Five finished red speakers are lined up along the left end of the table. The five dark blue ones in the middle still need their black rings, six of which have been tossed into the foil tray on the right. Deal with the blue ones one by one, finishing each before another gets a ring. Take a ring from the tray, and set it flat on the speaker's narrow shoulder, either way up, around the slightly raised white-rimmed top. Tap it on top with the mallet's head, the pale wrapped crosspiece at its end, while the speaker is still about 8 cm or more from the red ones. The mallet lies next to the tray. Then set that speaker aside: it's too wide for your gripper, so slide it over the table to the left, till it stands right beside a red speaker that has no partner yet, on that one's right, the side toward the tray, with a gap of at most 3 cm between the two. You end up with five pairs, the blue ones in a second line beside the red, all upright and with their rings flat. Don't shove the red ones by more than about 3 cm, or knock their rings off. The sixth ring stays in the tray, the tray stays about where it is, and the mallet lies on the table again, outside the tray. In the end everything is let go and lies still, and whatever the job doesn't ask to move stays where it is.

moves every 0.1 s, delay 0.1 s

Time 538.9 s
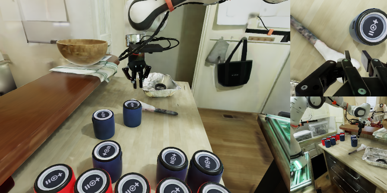C526 R492571414508597478408499460022e591472377

R477516496495515499500
R480516497495514499500
R482516497495512499500
R484513498496509500500
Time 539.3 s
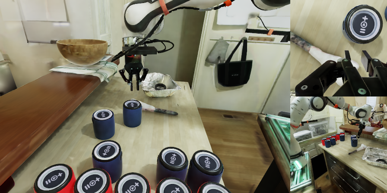C526 R489574413507596475404500473022e588476378

R485513498497508500500
R487513498497508500500
R487514498496508500500
R488512498497506500500
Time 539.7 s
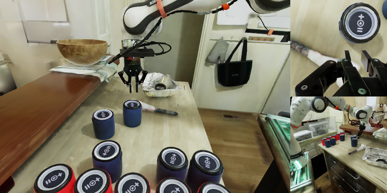C526 R488577413507596473402501481022e587478379

R488510499497504501500
R489508499498502501500
R489506499498502502500
R489505499498501502500
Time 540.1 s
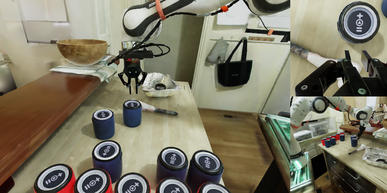C526 R488578413507596472401502483022e587480379

R489505499498501502500
R490505499
R493505500
R496503500
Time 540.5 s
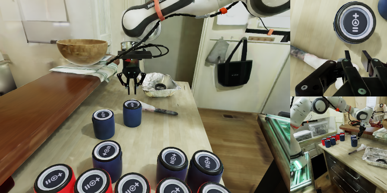C526 R486579412505596471401500484022e586481379

hold
hold
R501498500
R502498500
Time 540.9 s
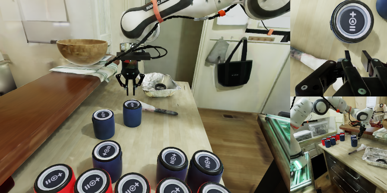C526 R485579413504596471401500485022e585483379

R502499499
R502499499
R502499499
R502499500
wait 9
R501512499
R501524499
R501539499
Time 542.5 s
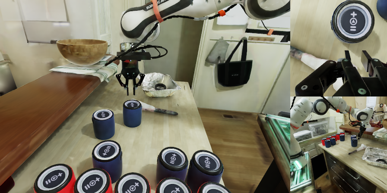C526 R486580412506595470401501484022e585483380

R497550501
R494546502
R492549502
R491549502
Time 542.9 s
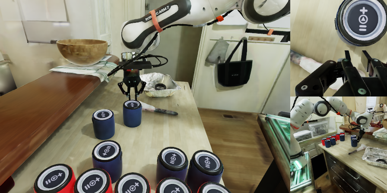C526 R487592412507595470401502483022e584487380

R490541502
R490534499
R489528497
R489518492
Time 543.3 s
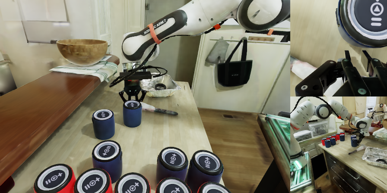C526 R488602412507595470401502484022e582491381

R490512487
R492507480501499502500
R494505476
R498503467
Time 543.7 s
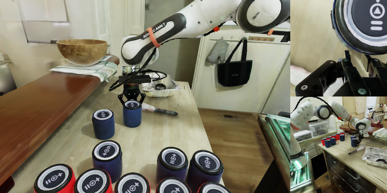C526 R487604409506595470402501483022e582491380

R502501459500499501500
R505500453
R507499450
R509499448
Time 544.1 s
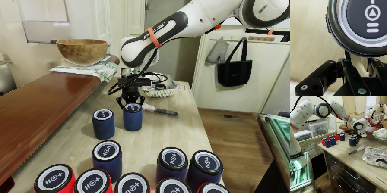C526 R487604400506595471402500480023e582487376

R510499449
R511498450500503500500
R512498450500504500500
R512499449500505500500
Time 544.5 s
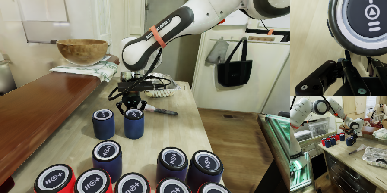C526 R489603388507595470402500480023e583481372

R512498450501506500500
R512498450500506500500
R512497450500507500500
R512498450500507500500
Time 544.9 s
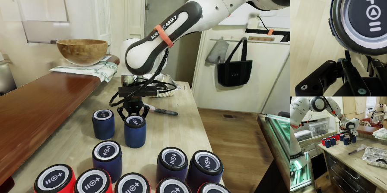C526 R491603376506595470401501483023e585475367

R511498450500508500500
R510497451501508500500
R509496452501509501500
R508496452501509501500
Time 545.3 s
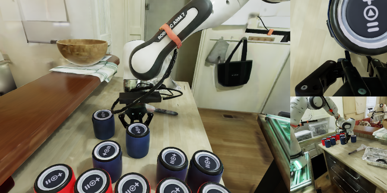C526 R494603364505595470401501488023e586470362

R508496453500509501500
R506497464500508501500
R504497467500507501500
R503497470500507501500
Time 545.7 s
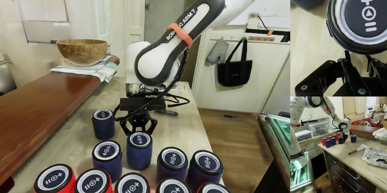C526 R497602354503595470400501494023e588467358

R501497471501507501500
R500498474501506501500
R499498475500505501500
R498498477500504501500
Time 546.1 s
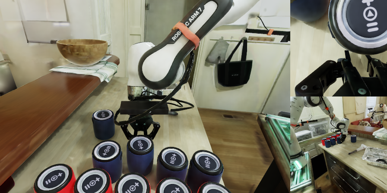C526 R498602349502595470400502497023e589465356

R497498479500504501500
R496498479500503501500
R496498479500503501500
R496498478500503502500
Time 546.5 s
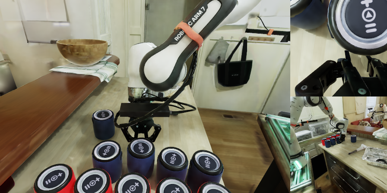C526 R498602346502595470400502498023e589465355

R496498479500503502500
R496498482500503502500
R496498485500503501500
R495498487500503501500
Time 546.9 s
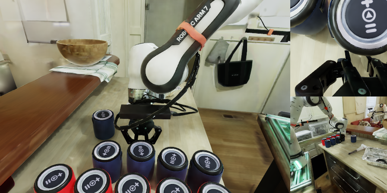C526 R499601344502595470400501498023e589464354

R495499487500503501500
R495499488
R495499489
R496499493
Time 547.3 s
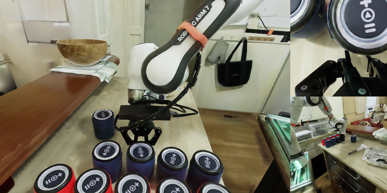C526 R498601342501595470400501500023e590464354

R498499498
R499500502
R499500503
R499500503
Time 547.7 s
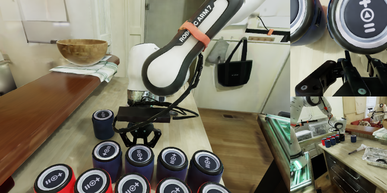C526 R497601341500595470400500501023e590464354

R500500503
R500500503
R500500503
R500500503
R500500502
R500500502
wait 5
R500491507
R501482514
R503461518
R506443519
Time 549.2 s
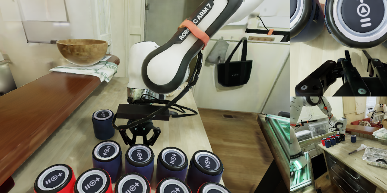C526 R496598343499595470400499503023e592462354

R510429520501494499500
R514422522503490499500
R517436529505486499500
R518453536505484499500
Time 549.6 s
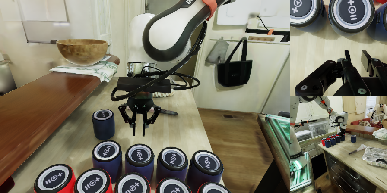C526 R497577349499596471400498497023e599455355

R519469542506483499500
R518486547505483498500
R516495550505484498500
R515500550504484498500
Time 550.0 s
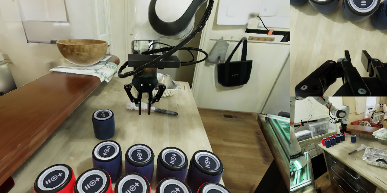C526 R502569362503597476401498483023e605451356

R510501537503488499500
R508500537503488499500
R507499539504488499500
R509499545504486499500
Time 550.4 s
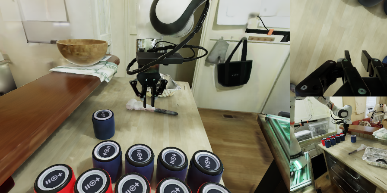C526 R505570373504598479404498473023e606451359

R506498537503489498500
R506499539503489498500
R506499542504488498500
R507500547504486499500
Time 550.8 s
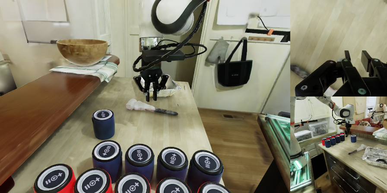C526 R508569385505598483407499464023e606451361

R504501538503489498500
R505502540503488498500
R504503542504487498500
R504504548504486498500
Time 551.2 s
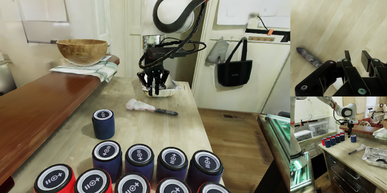C526 R511569396506599487411500455023e607451364

R502504539503489498500
R503504542503489498500
R503504544503488498500
R504504549504486498500
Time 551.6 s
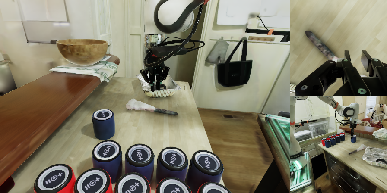C526 R513569407507599490415500447023e607452366

R502504540503489498500
R502505542503489498500
R503505544504488498500
R504505550504486498500
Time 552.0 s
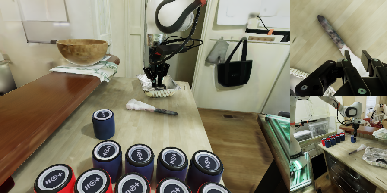C526 R515569418507600494421502439023e607453369

R502504541504489498500
R501505543504489498500
R501505546504488498500
R501505551504486498500
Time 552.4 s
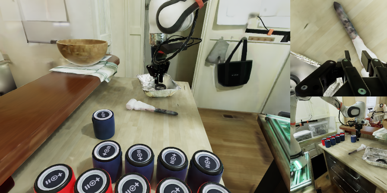C526 R518569429508600497427504432023e607454372

R500505543504489499500
R501505545504489499500
R501506547504488499500
R501505552505486499500
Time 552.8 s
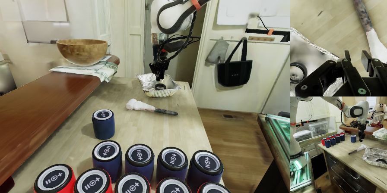C526 R521569440508600500433505426023e606456376

R499506544505489499500
R499506546505488499500
R499506548505487499500
R500506554505486500500
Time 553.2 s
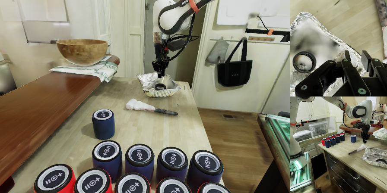C526 R523569451507600504441508420023e606458379

R499506545504489500500
R500508547505489499500
R500508549505488499500
R500509554506486499500
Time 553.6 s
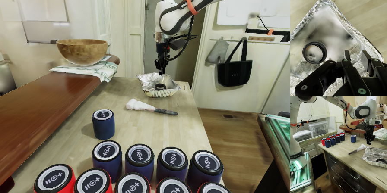C526 R526569463506600507449509415023e606461384

R498508545505488499500
R499513546505488499500
R499517547505487499500
R500520552506485499500
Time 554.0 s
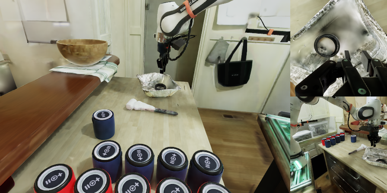C526 R528570474504599511457512410023e606464388

R499518543505488499500
R499523542505488499500
R497525539505488500500
R496526537505488500500
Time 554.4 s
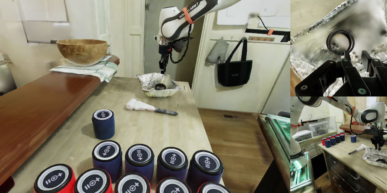C526 R530575485503599515466515407023e605468393

R496525534504488500500
R496521529504490499500
R495518524503491499500
R493516520503493499500
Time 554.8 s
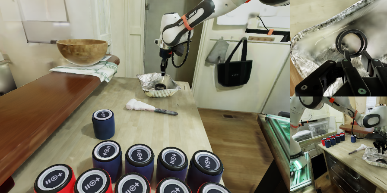C526 R531580491501598517473517405023e605473396

R493514518503493500500
R493514517503494500500
R494514516503494499500
R495514515503494499500
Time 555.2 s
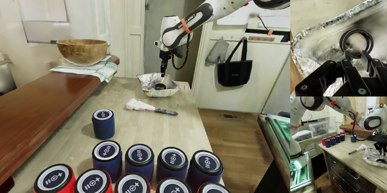C526 R531583494500598518476518405023e604475398

R494514515502494499500
R494512513502495500500
R494509512502496500500
R494507510502496500500
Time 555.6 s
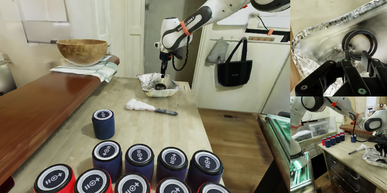C526 R532585496500598519478519404023e604476399

R494506509502496499500
R494506508502497499500
R494506508502497499500
R495506507
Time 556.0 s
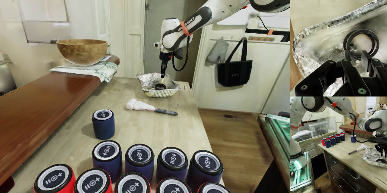C526 R531585497500598520480520404023e604477399

R496505505
R498503504
R499501502
hold
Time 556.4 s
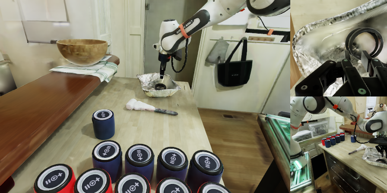C526 R530587498500598521481521404023e603480400

R500498499
R501498498
R501499498
R501499498
R502499498
R502499498
R502499498
R502499498
R502499498
R502499498
R502499498
R502499498
R502499498
R502499498
R501499498
R501507500
R501516502
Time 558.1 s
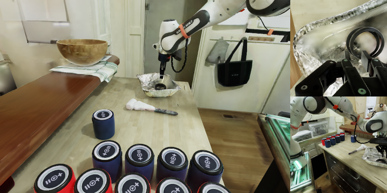C526 R530587498500598521481521404023e603480401

R500524504
R498528506499500500500
R496527508
R494525510
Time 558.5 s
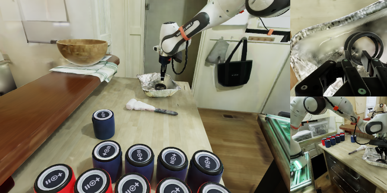C526 R532592497502598519481519404023e603481401

R492522512
R490519513
R490515512
R489514512
